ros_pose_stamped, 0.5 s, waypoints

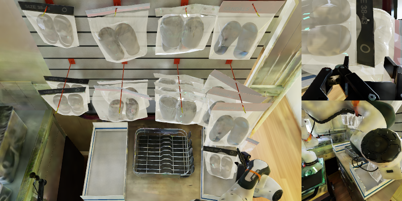R 535 -513 194, 78 23 -59, 61 -3 79, 64. Camera -16 2 1504, 59 2 -80, 3 -100 0
pose: {position: {x: 0.5346, y: -0.5133, z: 0.1943}, orientation: {x: 0.603, y: 0.656, z: 0.390, w: 0.235}}
gripper: {position: 0.0639}

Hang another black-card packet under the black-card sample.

pose: {position: {x: 0.5733, y: -0.5102, z: 0.1661}, orientation: {x: 0.595, y: 0.661, z: 0.381, w: 0.254}}
gripper: {position: 0.0640}
